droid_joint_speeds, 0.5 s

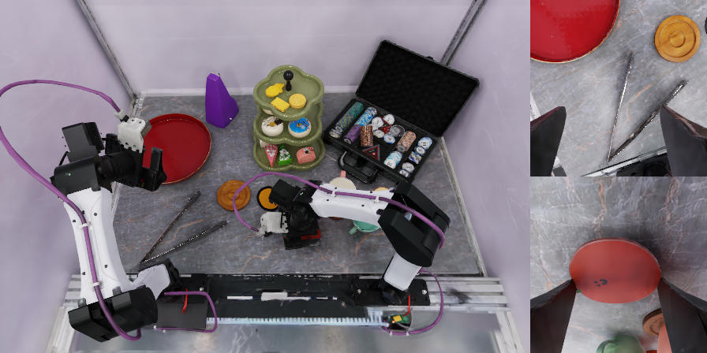R joints 55 98 59 -47 -4 -43, 165 -83 29, -3 9 -100, 99 15 -2, 77. L joints 20 61 75 -67 26 30, 241 329 271, 66 -24 -71, -34 -94 0, 86. Camera -163 5 954, 49 4 -87, 2 -100 -3

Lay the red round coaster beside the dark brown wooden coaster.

[0.00, 0.00, 0.00, 0.00, 0.00, 0.00, 0.24, 0.00, 0.00, 0.00, 0.00, 0.00, 0.00, 0.00]
